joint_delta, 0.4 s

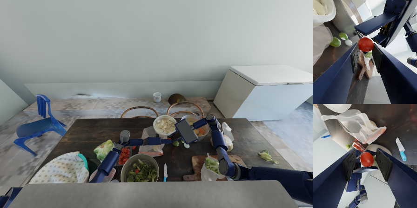R joints -66 94 109 -63 36 103 30, 509 -112 188, -9 78 -62, -70 -50 -51, 38. L joints -100 -119 94 -65 -50 64 31, 491 -96 185, 16 -95 -27, -41 -31 86, 25. Torso joints 692. Base. Camera 115 -2 858, 76 -1 -65, -1 -100 0

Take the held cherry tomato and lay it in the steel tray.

R499501499502499498499488 L500500500500500500500497
